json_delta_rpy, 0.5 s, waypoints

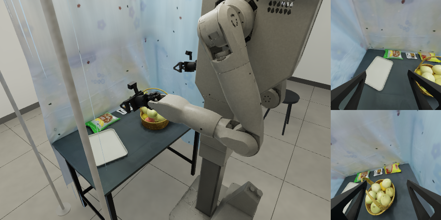R 446 -255 407, 94 -3 -34, -14 -94 -31, 89. L 444 251 387, 92 1 -38, 1 -100 1, 89. Base. Camera -295 921 1003, 49 -67 -56, -81 -59 0

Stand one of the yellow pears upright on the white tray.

{"base": {"forward": 22.9, "left": -9.0, "turn_left": 0.0}}
